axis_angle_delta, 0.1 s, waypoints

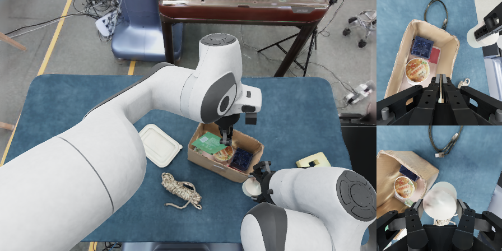R 332 -244 227, 15 15 -98, -98 -10 -17, 51. L 465 -168 250, -30 -21 -93, -95 19 27, 2. Camera 252 -42 870, 39 -1 -92, 2 -100 1

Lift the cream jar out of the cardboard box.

right position: 0.0 0.2 0.0; rotation: 0.02 0.95 0.31 0.2; gripper: 1.1
left position: 0.0 0.0 -5.0; rotation: -0.13 -0.57 0.81 2.3; gripper: 0.0
